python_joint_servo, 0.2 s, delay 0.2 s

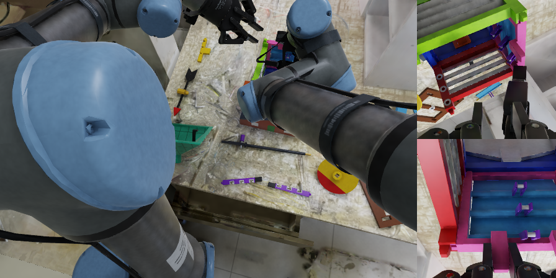R joints -54 -116 -107 -21 69 -144, 675 -41 248, 54 -4 -84, 7 100 0, 15. L joints -77 -106 -102 -64 47 -55, 614 80 340, 14 -67 -73, 90 -22 38, 27. Camera 91 7 885, 36 21 -91, 23 -96 -13
right.servo_j([-0.936, -2.020, -1.870, -0.374, 1.211, -2.521])
right.gripper.move(0.015)
left.servo_j([-1.337, -1.848, -1.780, -1.118, 0.815, -0.960])
left.gripper.move(0.027)

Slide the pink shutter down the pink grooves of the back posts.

right.servo_j([-0.936, -2.025, -1.872, -0.366, 1.211, -2.521])
right.gripper.move(0.000)
